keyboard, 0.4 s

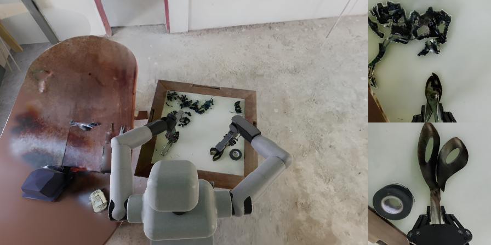R 302 1301 549, 0 100 0, -67 0 74, 22. L -78 1300 570, 0 100 0, 89 0 -47, 31. Camera 1314, 0 88 48, 100 0 0

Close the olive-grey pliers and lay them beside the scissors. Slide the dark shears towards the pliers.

R> d1 r20 s1 x22 L> d1 r20 s1 x31
